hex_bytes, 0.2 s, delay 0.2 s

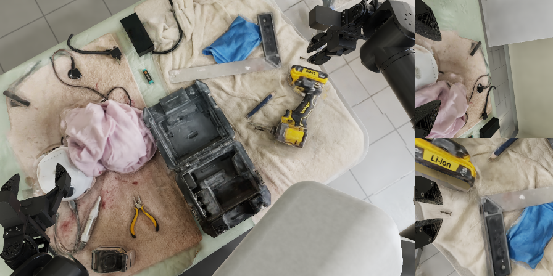R 298 1043 447, -34 94 3, 6 -1 100, 22. L -402 907 104, -21 55 81, 97 -1 25, 92. Camera 1076, 0 98 19, 100 0 0

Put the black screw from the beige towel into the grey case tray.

80080483E800800800C20800800800800800800000
